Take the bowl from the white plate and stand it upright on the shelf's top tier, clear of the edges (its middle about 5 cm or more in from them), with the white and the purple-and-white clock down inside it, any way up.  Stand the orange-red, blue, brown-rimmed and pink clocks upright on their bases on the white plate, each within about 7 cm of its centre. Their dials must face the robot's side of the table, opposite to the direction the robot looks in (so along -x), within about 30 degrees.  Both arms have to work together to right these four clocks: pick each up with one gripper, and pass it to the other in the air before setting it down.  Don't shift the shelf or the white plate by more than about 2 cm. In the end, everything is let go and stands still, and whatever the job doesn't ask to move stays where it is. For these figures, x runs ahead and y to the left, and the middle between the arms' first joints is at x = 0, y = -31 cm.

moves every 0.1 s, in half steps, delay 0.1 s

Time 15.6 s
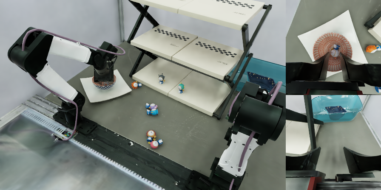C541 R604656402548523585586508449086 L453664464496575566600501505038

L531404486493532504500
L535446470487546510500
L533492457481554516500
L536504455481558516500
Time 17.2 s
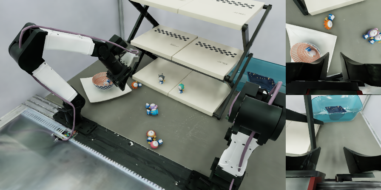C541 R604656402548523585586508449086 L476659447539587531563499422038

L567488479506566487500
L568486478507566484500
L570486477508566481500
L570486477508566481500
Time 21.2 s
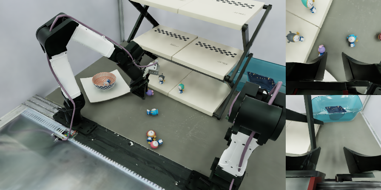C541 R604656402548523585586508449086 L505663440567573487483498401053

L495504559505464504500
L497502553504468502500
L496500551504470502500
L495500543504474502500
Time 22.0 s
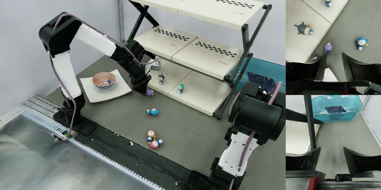C541 R604656402548523585586508449086 L505664447567574498500498400053

L494498534504482500500
L494498529504484500500
L493500527504486502500
L492500526504486502500
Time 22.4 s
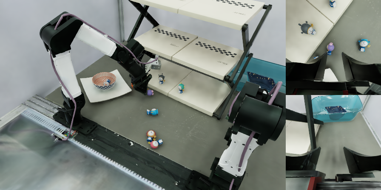C541 R604656402548523585586508449086 L506664449567574500503498400053

L492500526504486502500
L493500523503488501500
L498498515503492501500
L500498507
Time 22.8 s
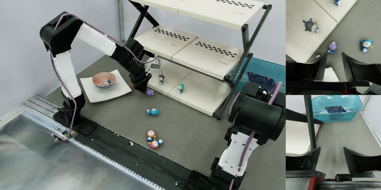C541 R604656402548523585586508449086 L505664451566575504508499400053

hold
hold
hold
hold
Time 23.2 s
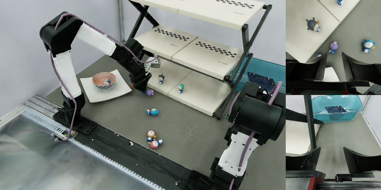C541 R604656402548523585586508449086 L504664452566575506510499400053

L512512500
L519522500
L521524499
L521524499
L521518499
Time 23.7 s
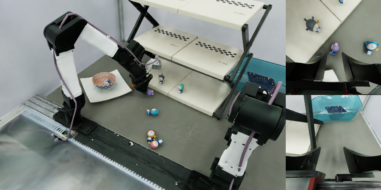C541 R604656402548523585586508449086 L506668453565575506510499401053

L522518498
L517512497
L517510497
L515508498501500497500
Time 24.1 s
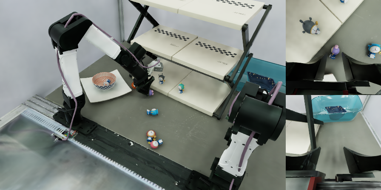C541 R604656402548523585586508449086 L508670453565575506510499401053

L517512497
L514516496
L513516495
L510510494
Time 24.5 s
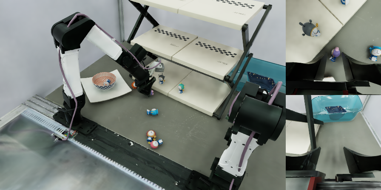C541 R604656402548523585586508449086 L509672454566575507511499401053

L508506493
L505502492
L503502493
L502502492
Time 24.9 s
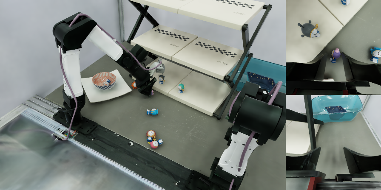C541 R604656402548523585586508449086 L510672454566574507511499401053

L502504492
L501504495501502502460
L498504497501500502460
L497504499499500503470
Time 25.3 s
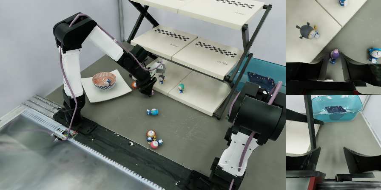C541 R604656402548523585586508449086 L511672453567574507510499401035

L497504499498500501485
L497502499498500501484
L497502499498500501484
L497502499
L497502499
L498502497
L498502497
L498502497
hold
hold
L498502497
L498502497
L498502497
L498502497
hold
hold
hold
L498502497
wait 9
L489488490
L479474485
L455454480499488503490
L435434481499478503490
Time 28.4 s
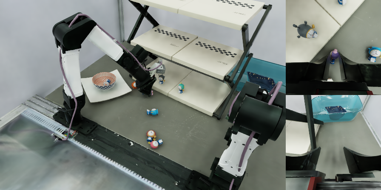C541 R604656402548523585586508449086 L509672452565576505510498401028

L422430495504462502490
L418440514505450504490
L410462528502440508490
L403474532502436511490
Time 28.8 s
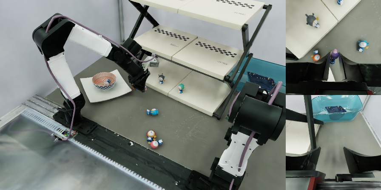C541 R604656402548523585586508449086 L501661449564576512521497402028

L404476534502434511490
L407472535504434507490
L409472538506434506490
L407476539506434506490
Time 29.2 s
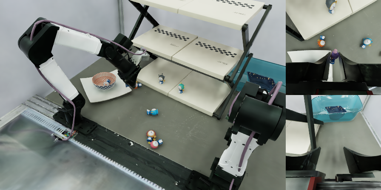C541 R604656402548523585586508449086 L488657451556579526546496412028

L407480539508434505490
L408482541507434503490
L409486543508432502490
L413488545508432502490
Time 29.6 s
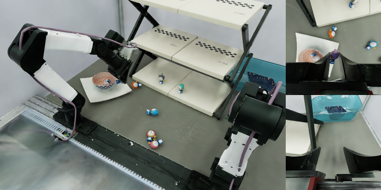C541 R604656402548523585586508449086 L477654455546580539568497427028

L414490547511434503490
L415492549513434502490
L414492551513434502490
L416494550514436501490
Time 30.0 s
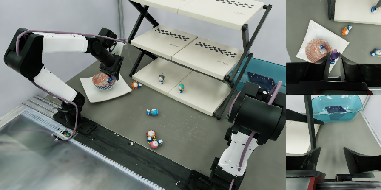C541 R604656402548523585586508449086 L466653459532580550586497449028

L437494542514450501490
L444492538515454502490
L450490537515458502490
L448490538517458501490
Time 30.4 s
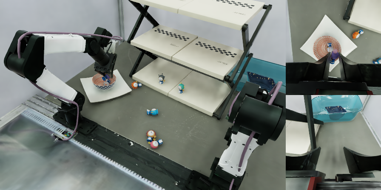C541 R604656402548523585586508449086 L458653463521580556595498467028

L448490538517462501490
L453490535515466502490
L458490532515470502490
L463488532515472502490
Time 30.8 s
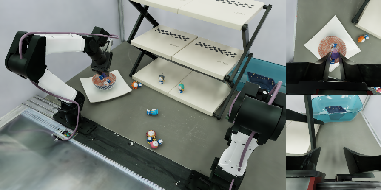C541 R604656402548523585586508449086 L454653465513580559598498480028

L465490530515472502490
L463490532515472502490
L466490532515474502490
L471490529515478502490
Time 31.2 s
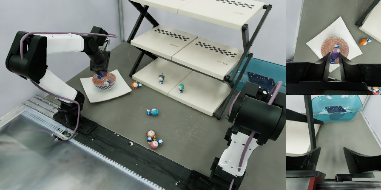C541 R604656402548523585586508449086 L451653466509579560599498487028

L478490525516484504490
L482488525516486504490
L482490525516486504490
L482490525515488502490
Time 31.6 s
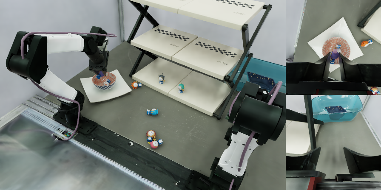C541 R604656402548523585586508449086 L450653467507579561600499491028

L486490523514490503490
L490490518513492502490
L494488513510494501490
L497492507506498499490
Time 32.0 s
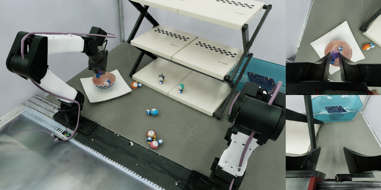C541 R604656402548523585586508449086 L448652469503576565600501495028

L499496503
hold
L501502497
L502504496
